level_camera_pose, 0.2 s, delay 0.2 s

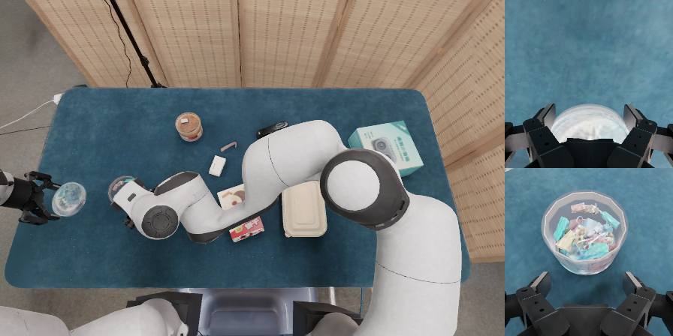R -330 816 209, -46 82 33, 59 1 81, 85. L -565 784 203, 26 96 5, -20 0 98, 78. Camera 855, 1 93 37, 100 -1 0
R417704302454582533559501581085 L359696301526596505480500598078

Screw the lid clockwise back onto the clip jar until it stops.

R412707305454583533558501581085 L375695305526596506480500598065
